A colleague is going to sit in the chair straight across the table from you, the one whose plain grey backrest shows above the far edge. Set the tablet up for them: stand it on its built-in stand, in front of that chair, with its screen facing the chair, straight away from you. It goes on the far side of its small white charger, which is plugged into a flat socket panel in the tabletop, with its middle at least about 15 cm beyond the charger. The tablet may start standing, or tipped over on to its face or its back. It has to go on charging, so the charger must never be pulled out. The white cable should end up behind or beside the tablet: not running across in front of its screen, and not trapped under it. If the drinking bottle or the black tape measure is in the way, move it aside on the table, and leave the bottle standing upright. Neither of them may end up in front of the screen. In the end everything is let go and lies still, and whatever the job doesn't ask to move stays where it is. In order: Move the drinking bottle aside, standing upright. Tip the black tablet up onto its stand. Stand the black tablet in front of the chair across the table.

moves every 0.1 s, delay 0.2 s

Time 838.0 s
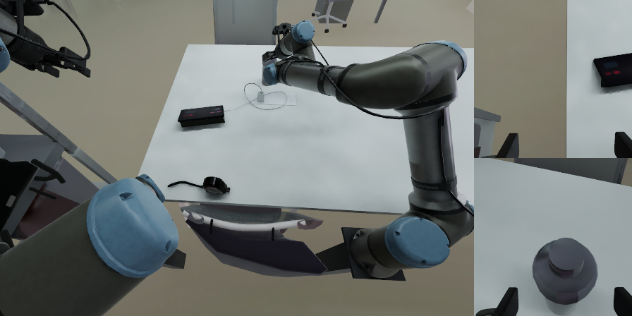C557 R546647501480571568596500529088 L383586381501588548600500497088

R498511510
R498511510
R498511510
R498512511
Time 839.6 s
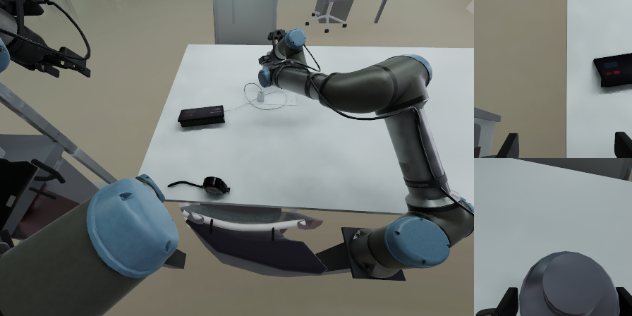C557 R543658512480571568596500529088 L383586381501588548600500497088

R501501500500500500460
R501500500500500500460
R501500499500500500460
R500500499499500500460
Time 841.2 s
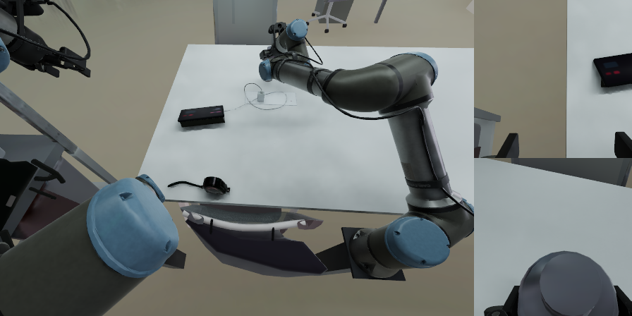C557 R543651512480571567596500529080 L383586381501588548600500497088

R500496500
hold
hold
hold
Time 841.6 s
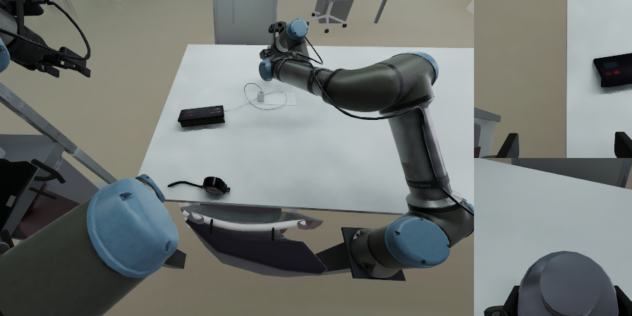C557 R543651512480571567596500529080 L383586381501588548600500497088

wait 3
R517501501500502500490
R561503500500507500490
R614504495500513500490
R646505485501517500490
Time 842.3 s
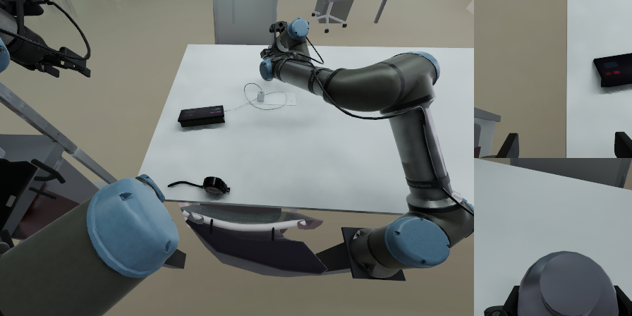C557 R547651512481571568596500527080 L383586381501588548600500497088

R638505477501516500490
R597504479500511499490
R545501489500505499490
R511500497
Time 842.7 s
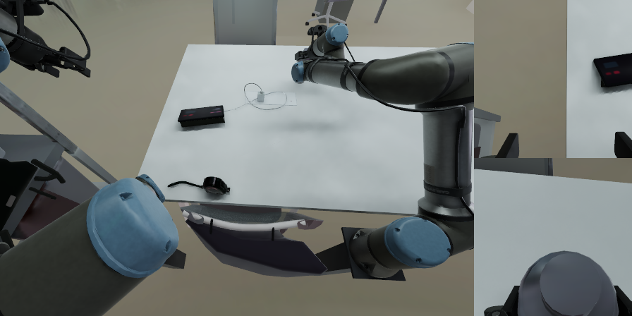C557 R590652507493571570599500510080 L383586381501588548600500497088

hold
hold
hold
hold
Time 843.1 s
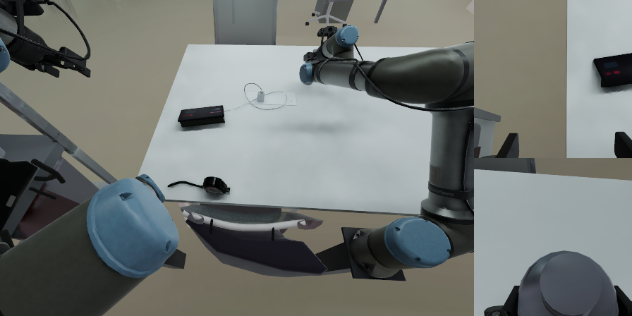C557 R602653504496571571600499506080 L383586381501588548600500497088

R500506500
R500512500
R500512501
R500512500
R500510500
R500510500
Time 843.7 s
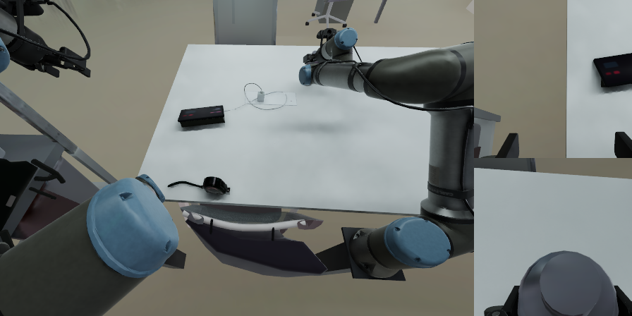C557 R602655504496570571600499506080 L383586381501588548600500497088

R500509500
R500507500
R500506500
R500506500
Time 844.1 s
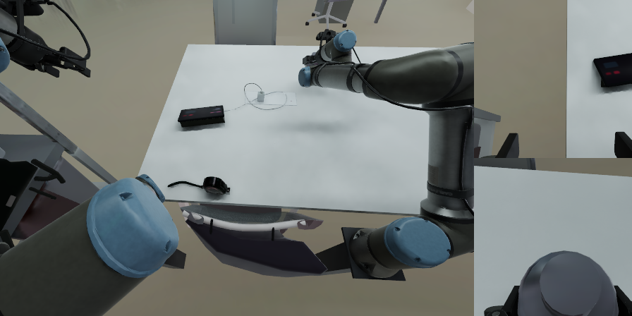C557 R601657504496570571600499506080 L383586381501588548600500497088

R500505500
R500504500499500500514
R500502499499500500509
R500501499499500500509
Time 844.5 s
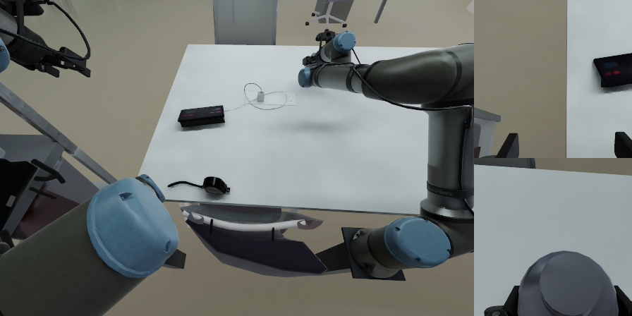C557 R601658504496571571600499506080 L383586381501588548600500497088

R500500500500500501505
hold
hold
R501496497
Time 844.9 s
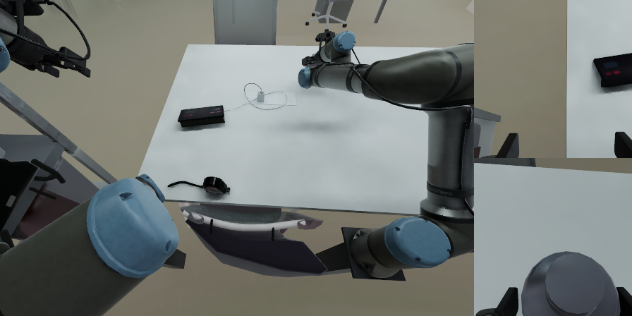C557 R601658504496571570600500506088 L383586381501588548600500497088

R501490494
R501485491
R500483491
R500484491
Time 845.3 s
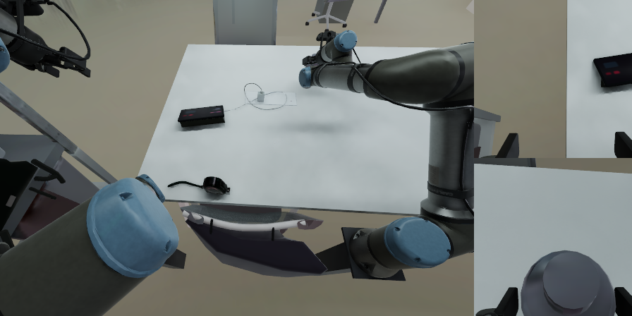C557 R602656503496571570600500506088 L383586381501588548600500497088

R500487493
R500487493
R500486493
R500484491
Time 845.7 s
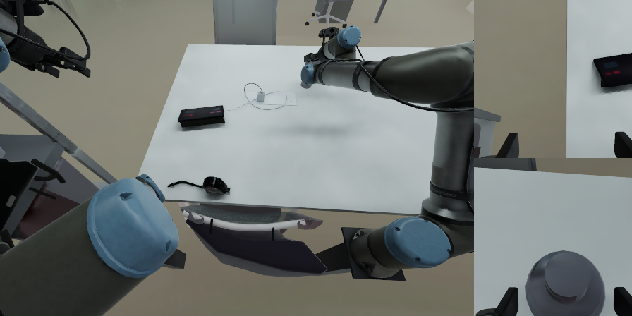C557 R602652500496571570600500506088 L383586381501588548600500497088

R500484491
R500484491
R500487493
R500492496
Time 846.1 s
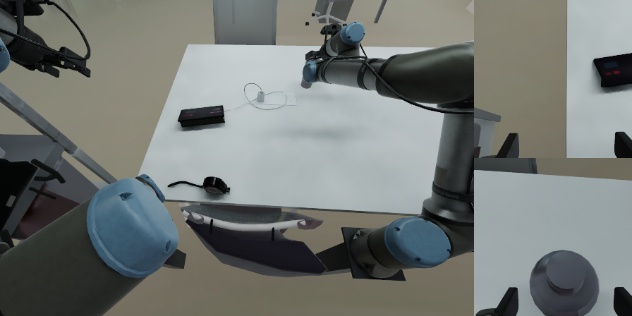C557 R602647497496571570600500506088 L383586381501588548600500497088

R500497499
R500498500
R499498500
R499498500
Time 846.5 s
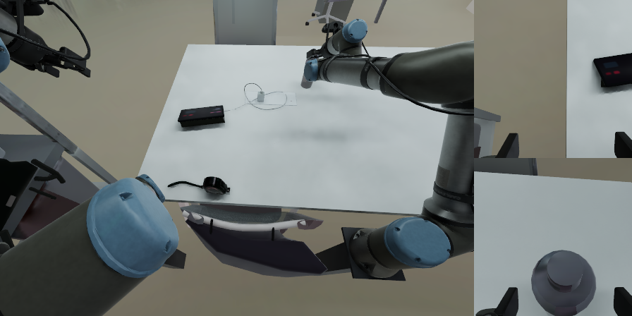C557 R602645496496571570600500506088 L383586381501588548600500497088

R500498500
R500498500
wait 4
R501493496
R504477486499500499500
R508456469497500499500
R512437451495500498500
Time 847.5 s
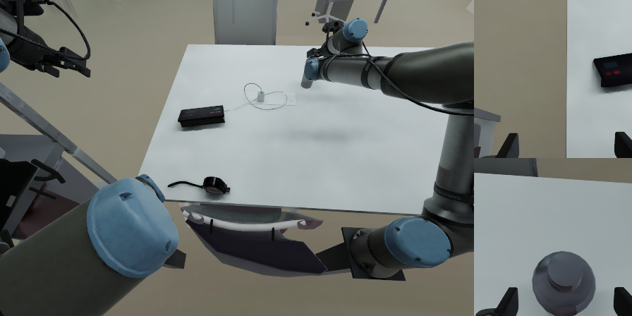C557 R602643495496571570600500506088 L383586381501588548600500497088

R516426433494500498500
R520423419494500498500
R523427409494500498500
R524435404494500498500
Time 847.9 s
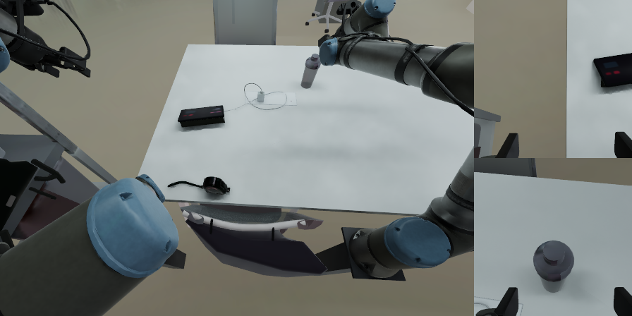C557 R607620476497575566600498506088 L383586381501588548600500497088

R524447406494500498500
R522461415494500499500
R517474433495500499500
R511486457
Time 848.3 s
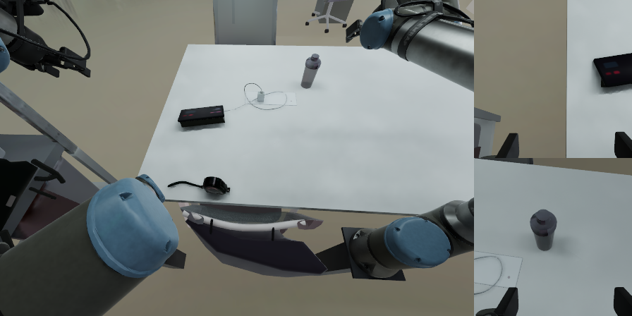C557 R615596441499580560600497506088 L383586381501588548600500497088

R505496481
R501501495
R500502500
hold
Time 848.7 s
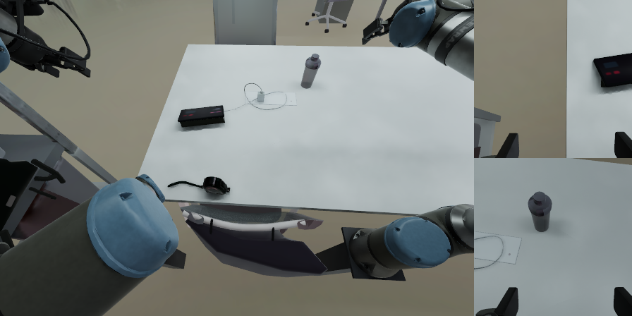C557 R619591427499582557600496506088 L383586381501588548600500497088

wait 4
L500501503499502500500
L502505511498506501500
L505512523495513503500
L511520537493521505500
L518529549491527506500
L528539558489532507500
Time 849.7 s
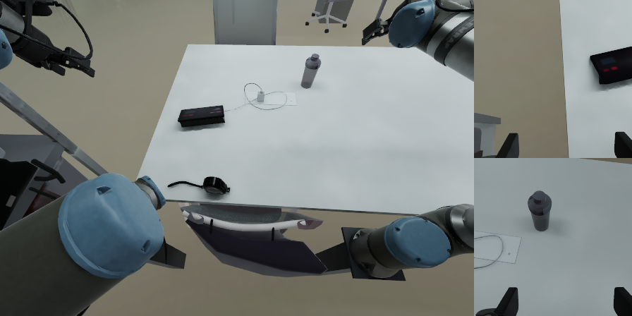C557 R619591427500582557600496506088 L384588385503589546600501491088

L541550564488535508500
L555561566488538509500
L569572564489540509500
L581579556489541510500
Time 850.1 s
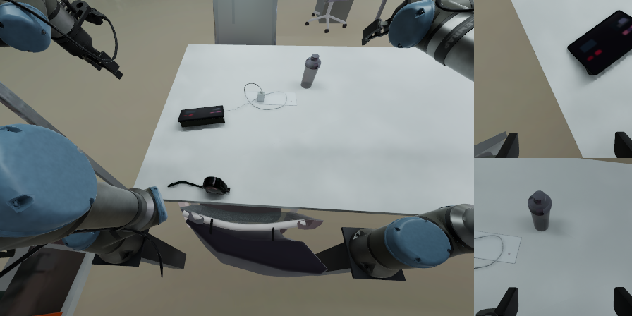C557 R619591427500582557600496506088 L396604408511595528585506448088

L588584546490540510500
L590584533491537510500
L585580522492533508500
L575570511493528507500
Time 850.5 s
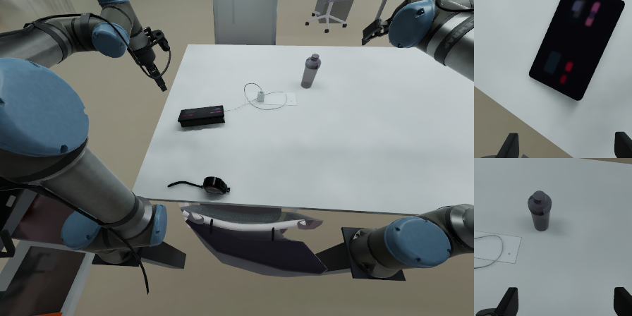C557 R619591427500582557600496506088 L422629426509599512553505415088

L558555504495521506500
L536534500497513504500
L515515500499505502500
L503504501
